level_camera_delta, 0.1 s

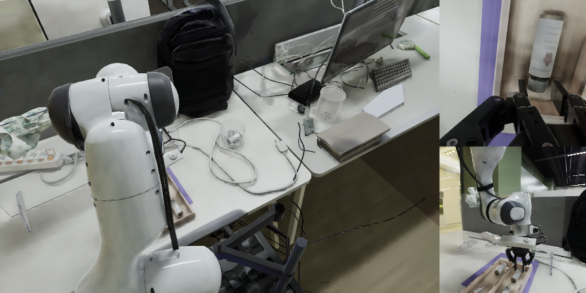R -255 955 696, -2 100 2, -77 0 -63, 34. Camera 981, 0 75 67, 100 0 0

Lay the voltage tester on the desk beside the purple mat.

R500495499500500500499
